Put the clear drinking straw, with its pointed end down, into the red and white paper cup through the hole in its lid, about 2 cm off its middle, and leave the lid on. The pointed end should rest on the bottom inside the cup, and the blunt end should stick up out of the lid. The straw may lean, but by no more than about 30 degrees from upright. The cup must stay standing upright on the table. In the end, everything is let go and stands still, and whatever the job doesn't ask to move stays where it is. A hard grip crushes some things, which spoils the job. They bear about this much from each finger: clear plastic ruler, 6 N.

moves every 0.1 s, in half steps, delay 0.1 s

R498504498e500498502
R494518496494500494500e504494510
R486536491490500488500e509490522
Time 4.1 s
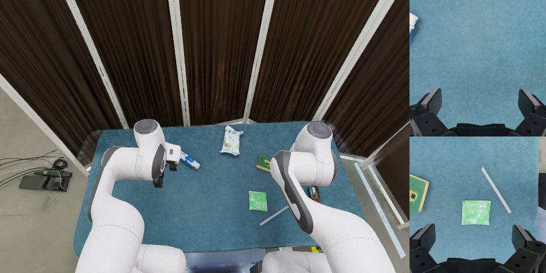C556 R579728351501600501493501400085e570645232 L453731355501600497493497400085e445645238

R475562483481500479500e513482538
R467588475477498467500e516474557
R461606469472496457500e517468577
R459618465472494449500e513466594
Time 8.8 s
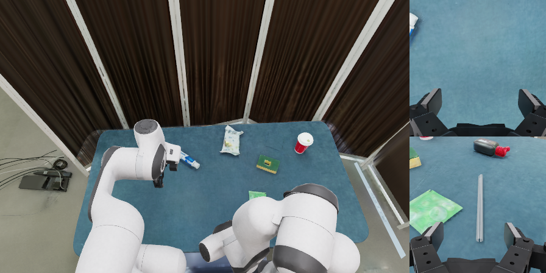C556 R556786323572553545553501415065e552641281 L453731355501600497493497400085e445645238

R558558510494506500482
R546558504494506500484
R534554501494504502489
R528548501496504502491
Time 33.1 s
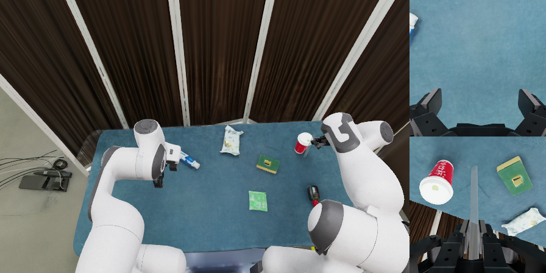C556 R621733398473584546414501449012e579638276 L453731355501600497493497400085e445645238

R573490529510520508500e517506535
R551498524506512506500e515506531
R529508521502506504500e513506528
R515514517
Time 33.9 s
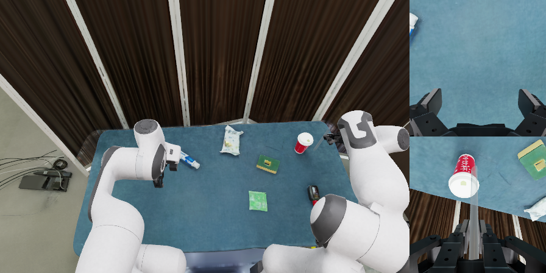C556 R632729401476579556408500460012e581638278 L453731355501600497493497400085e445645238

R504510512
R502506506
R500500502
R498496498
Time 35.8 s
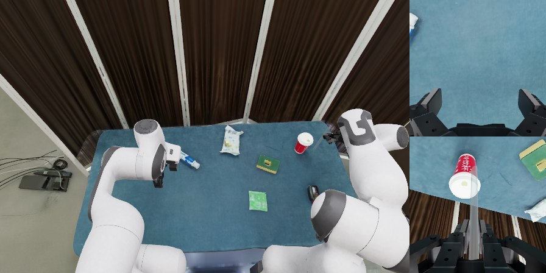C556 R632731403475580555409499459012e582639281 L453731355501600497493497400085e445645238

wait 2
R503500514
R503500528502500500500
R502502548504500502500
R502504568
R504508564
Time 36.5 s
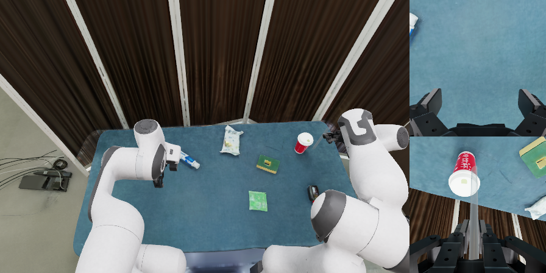C556 R632730404474579556408499460012e582639281 L453731355501600497493497400085e445645238

R507516570502498502500
R509520570
R510522568
R508518556
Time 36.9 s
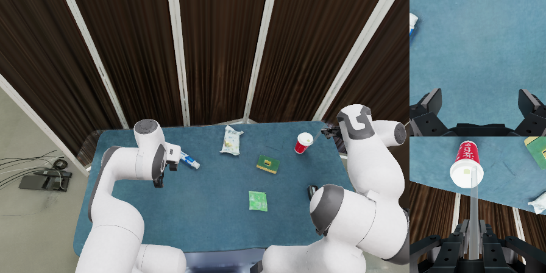C556 R632730410474577558408499460012e583640285 L453731355501600497493497400085e445645238

R506520550502498502500
R504520546
R506520542
R505518538
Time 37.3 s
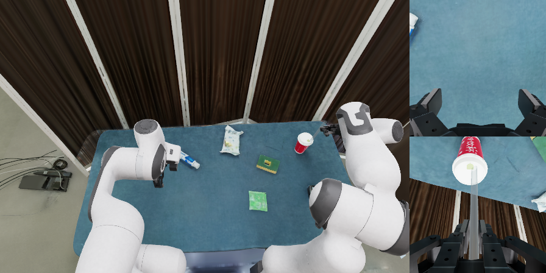C556 R632732414473577558408498460012e584641289 L453731355501600497493497400085e445645238

R505520534
R503522530
R503524526
R503524526
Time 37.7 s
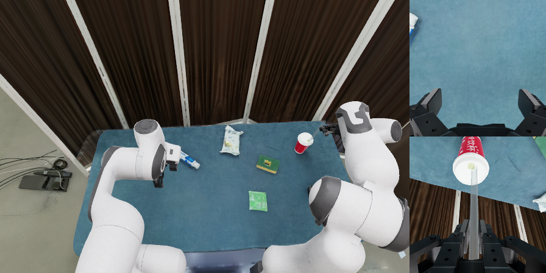C556 R632733415472576558409498460012e585641291 L453731355501600497493497400085e445645238

R503520526
R505518524
R505516524
R505514524
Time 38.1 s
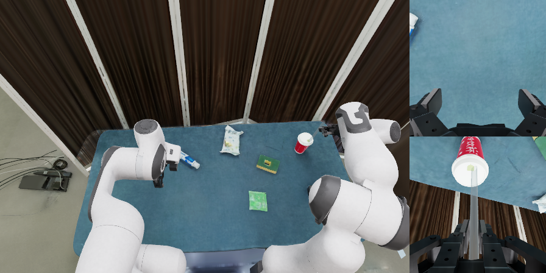C556 R632735415472576558409497459012e585642292 L453731355501600497493497400085e445645238

R505512524
R505512524
R505512524
R505512524
R505510518
R504506512
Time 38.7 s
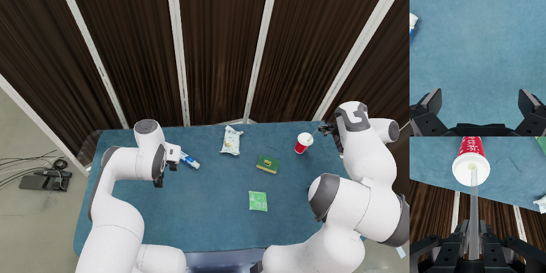C556 R632736417472576558409498459012e585642294 L453731355501600497493497400085e445645238

R504500504
R502496500
R500494496
R500494496
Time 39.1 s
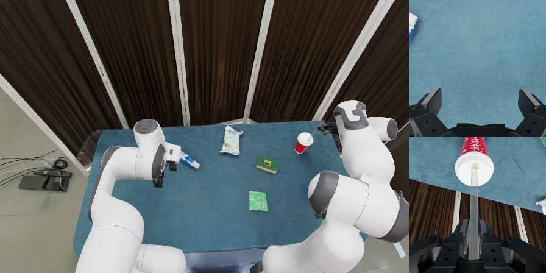C556 R633737419472577558409498459012e586643296 L453731355501600497493497400085e445645238

R498496494
R498496494
R498496494
R498496494
R498496494
R498496494
R498498494
R498500494
R498502494
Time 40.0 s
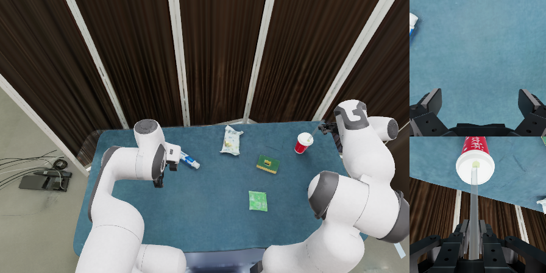C556 R633736419473577558409499459012e586643295 L453731355501600497493497400085e445645238

R498502494
R498502496
hold
hold
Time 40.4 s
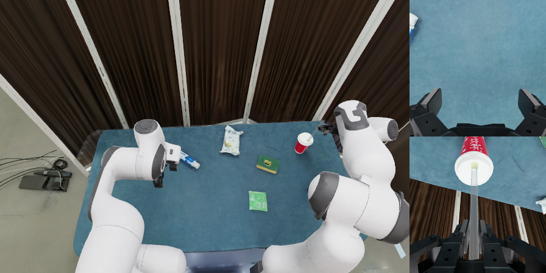C556 R633736418472577558409498459012e586643295 L453731355501600497493497400085e445645238

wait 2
R500502500
hold
R500504500
R500504500
R500506502
R500506502
R500506502
R502506502
R502508504
R502508504
R502510504
R502510504
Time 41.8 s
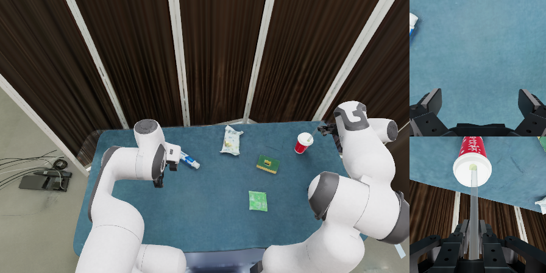C556 R632737418472577558409498459012e586643295 L453731355501600497493497400085e445645238

R502512506
R502514506
R502514506
R504516508
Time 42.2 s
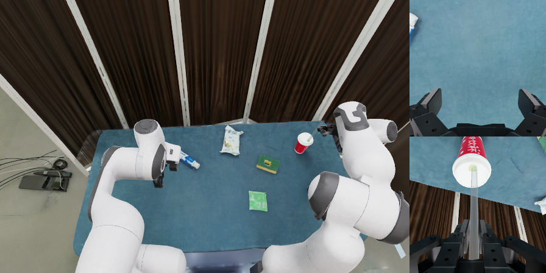C556 R632737418472576558409498459012e586643295 L453731355501600497493497400085e445645238

R504514508
R504514508
R504514508
R504512508
R504512508
R504512508
R502512508
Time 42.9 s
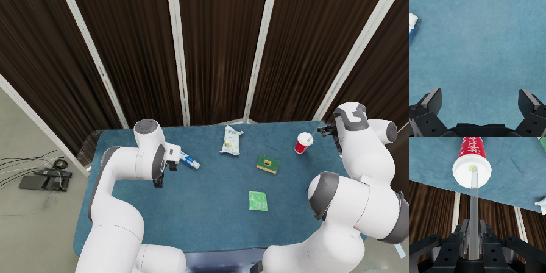C556 R632738417472576558409498459012e586643295 L453731355501600497493497400085e445645238

R502512508
R502510506
R502506506
R504504506
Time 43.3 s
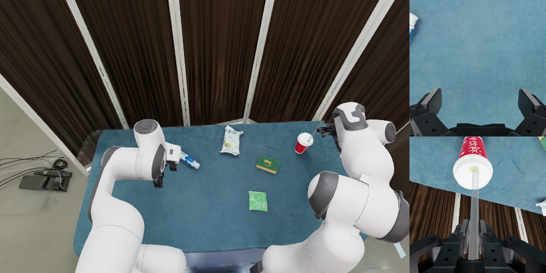C556 R632739418472576558409498459012e586643296 L453731355501600497493497400085e445645238

R504500504
R502498504
hold
R500496500
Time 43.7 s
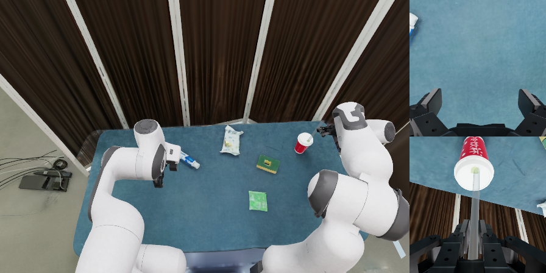C556 R633740419472577558409498459012e586643296 L453731355501600497493497400085e445645238

R500496500
R500496498
R500496498
R500496498
R498496500
R498496500
R498496500
R498496498
R498496498
R498496498
R498498500
R500498500
R500496500
R500496500
R500496500
R500496500
hold
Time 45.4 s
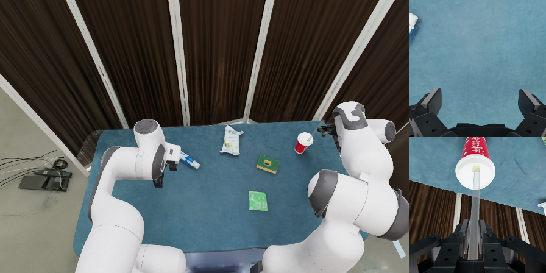C556 R633739419473577558409499459012e586644297 L453731355501600497493497400085e445645238

hold
hold
hold
hold
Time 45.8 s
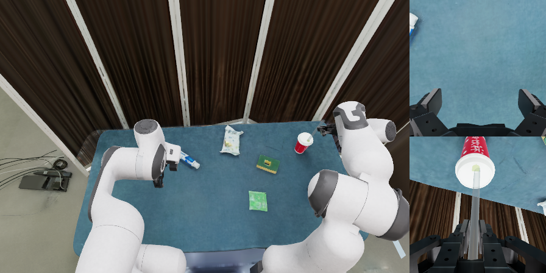C556 R633739419472576558409498459012e586644297 L453731355501600497493497400085e445645238

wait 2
R502500500
R504500500
R506500502
R504500502
R504502502
R502504502
R502504500
R502504500
R502504500
R502504500
R502504500
R502504500
R502504500
R502504500
hold
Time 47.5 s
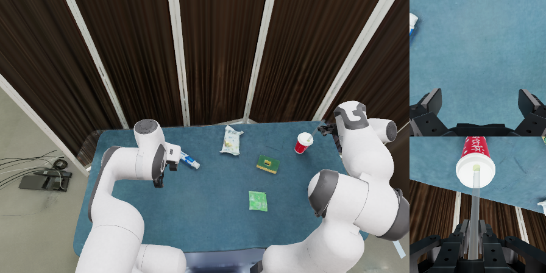C556 R633739419472576558409498459012e586644297 L453731355501600497493497400085e445645238

hold
hold
hold
hold
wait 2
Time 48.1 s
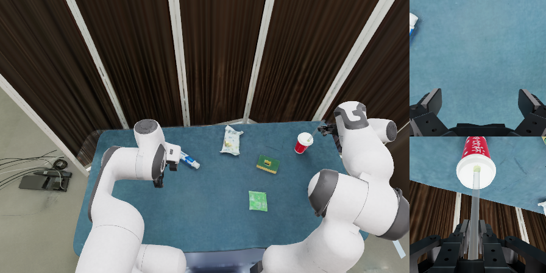C556 R634739419472576558409498459012e586644297 L453731355501600497493497400085e445645238

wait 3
R500502502
hold
hold
R500502500
R500504500
hold
R500504500
R500504500
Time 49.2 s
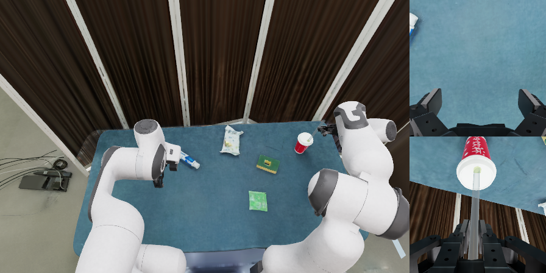C556 R634740419472577558409498459012e587644297 L453731355501600497493497400085e445645238

R500504500
R498504500
R498506500
R498504500
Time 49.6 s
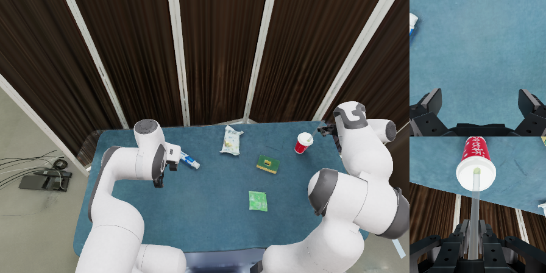C556 R634740419472577557409498459012e587644298 L453731355501600497493497400085e445645238

hold
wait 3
R498514502
R496528502
R494542504504500498500
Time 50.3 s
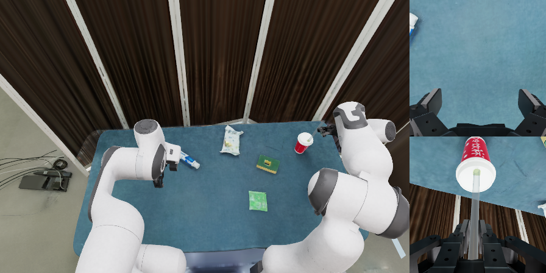C556 R634741419472577557409497459012e587644298 L453731355501600497493497400085e445645238

R492552506
R492560506504502494500
R492562504504502494500
R492562504504502494500
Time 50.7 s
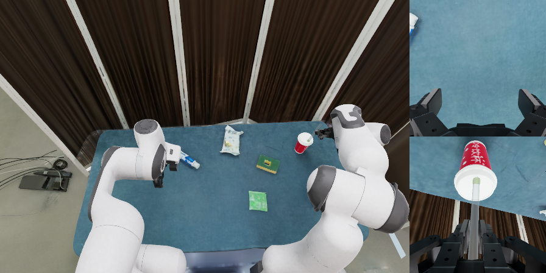C556 R633748420472577557409498459012e588646302 L453731355501600497493497400085e445645238

R492560502504502494500
R494558502504502494500
R494558502504502496500
R496556502
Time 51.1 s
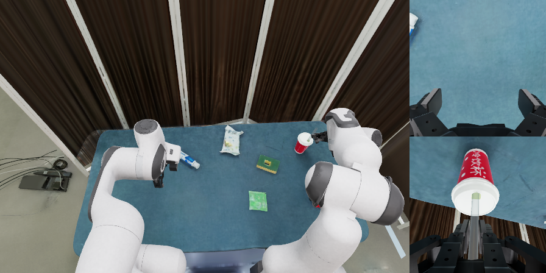C556 R632757420474578557409500459012e588648306 L453731355501600497493497400085e445645238

R498556502
R500546502
R502534504
R502520504
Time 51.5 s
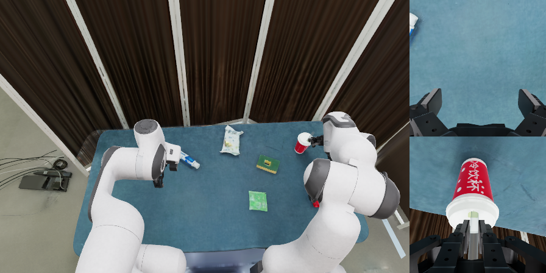C556 R631766420474578557409500459012e589651310 L453731355501600497493497400085e445645238

R504510506506502498500
R504502508506502498528
R504500508506502498528
R506498508506502498526
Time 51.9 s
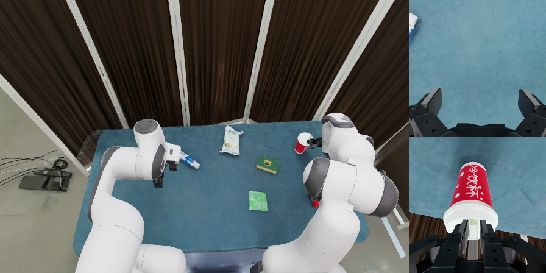C556 R631768420474578557409500459020e589651311 L453731355501600497493497400085e445645238

R506498506504502498514
R506498506
R506500506
R504500506
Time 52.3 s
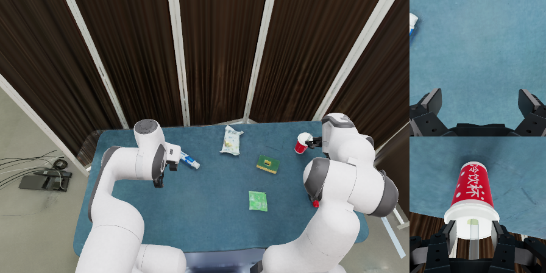C556 R631768420475578557409500459040e589651311 L453731355501600497493497400085e445645238

R504500504
hold
hold
hold
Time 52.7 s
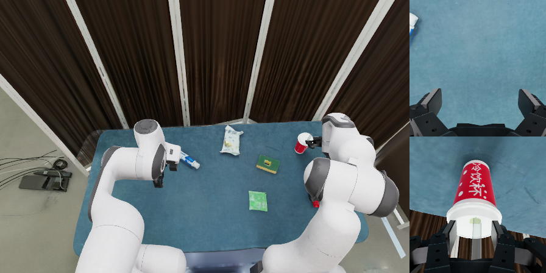C556 R632767421475577558409501460040e590651311 L453731355501600497493497400085e445645238

hold
R500488496500500500510
R502474490500500500510
R507444478500500500508
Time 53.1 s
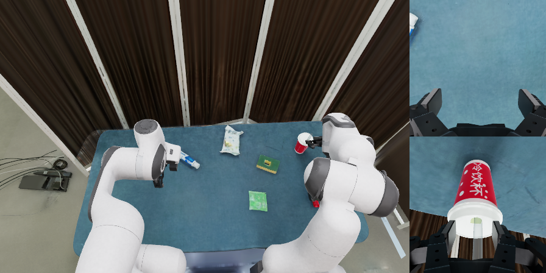C556 R632767421475577559409501460046e590651310 L453731355501600497493497400085e445645238

R511414464
R510396454
R506388442
R496410440496498504500
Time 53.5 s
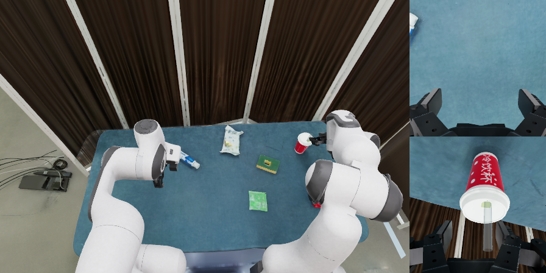C556 R636758421477576561408505460050e589649307 L453731355501600497493497400085e445645238

R488436442494498504500
R482468451492498504500
R481490459490498506500
R483500465490498506500
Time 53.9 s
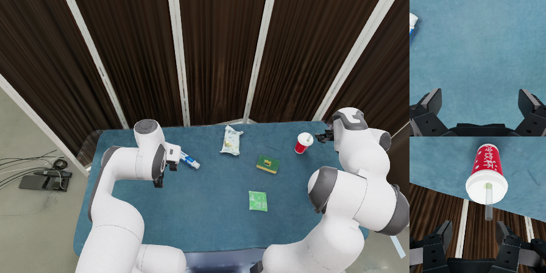C556 R637748418478575562408506460050e587645300 L453731355501600497493497400085e445645238

R485502467490498506500
R487500468490498504500
R487500470490498504500
R489496474492500504500
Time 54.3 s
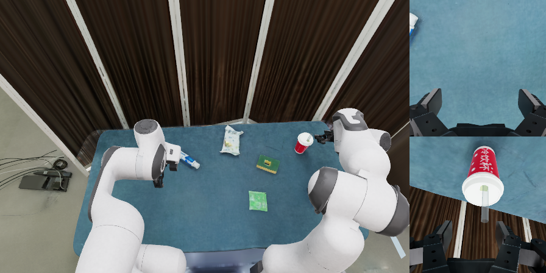C556 R636748416477576561409504460050e587645299 L453731355501600497493497400085e445645238

R489494480
R492494488
R494496494
R496500500
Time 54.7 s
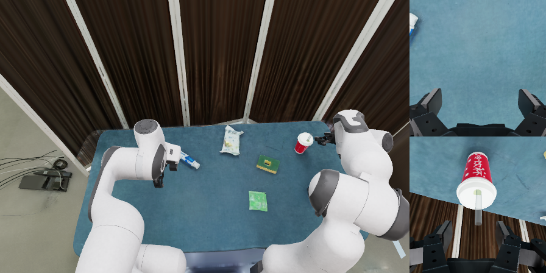C556 R635748413475577559409501460050e587644297 L453731355501600497493497400085e445645238

R498502504
R502504504
R504504504
R504504504
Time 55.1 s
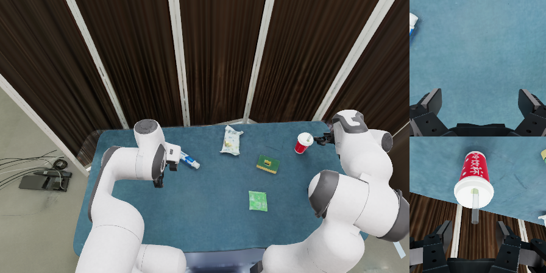C556 R634747413475577559409501459050e586643296 L453731355501600497493497400085e445645238

R504504504
R504504504
R504504504
R504504504
R504504504
R504504504
R504504504
R504502504
R504500506
R504498506
R504498506
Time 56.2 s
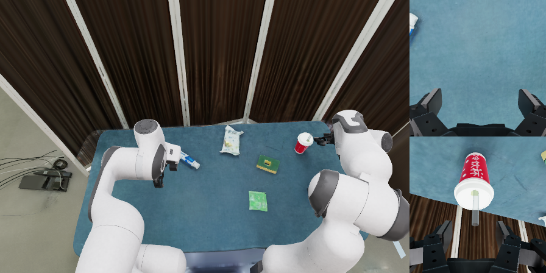C556 R635748413475577558409501460050e587644297 L453731355501600497493497400085e445645238

R502498504
hold
hold
hold
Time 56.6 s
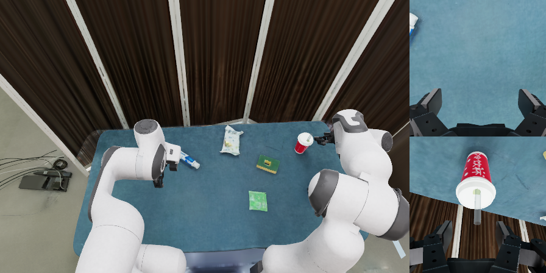C556 R635748413475577559409501460050e587644297 L453731355501600497493497400085e445645238

hold
hold
hold
hold
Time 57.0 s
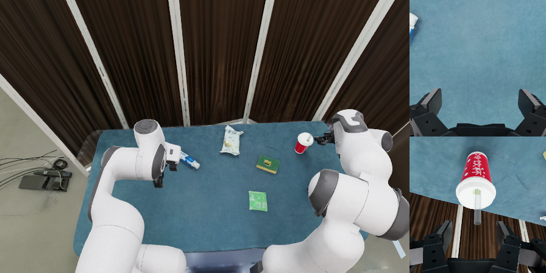C556 R635748413475577558409501460050e587644297 L453731355501600497493497400085e445645238

hold
hold
hold
hold
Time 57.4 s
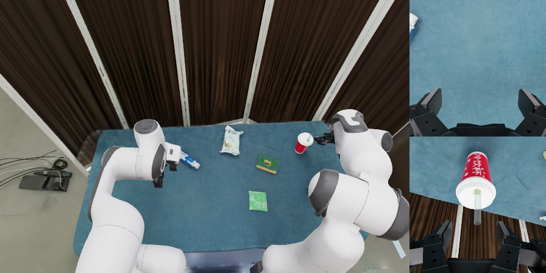C556 R635748413475577558409501460050e587644297 L453731355501600497493497400085e445645238

hold
hold
hold
hold
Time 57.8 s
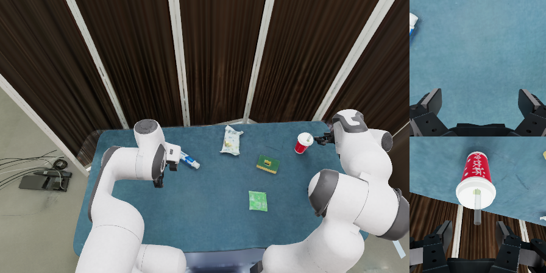C556 R635748413475577558409501460050e587644297 L453731355501600497493497400085e445645238

done
